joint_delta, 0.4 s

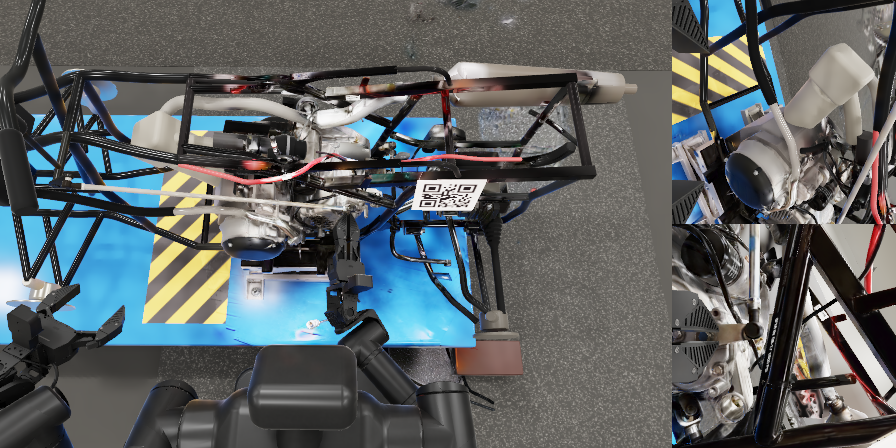R joints 5 -12 39 -95 -23 -27 -35, 498 -82 459, 100 -1 0, -1 -91 -42, 9. L joints 37 25 81 -147 26 64 -74, 264 443 618, 74 -32 -59, -40 -92 -2, 108. Camera 70 -50 1626, 33 0 -94, 0 -100 0

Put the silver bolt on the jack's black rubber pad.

R456421555459598639397491
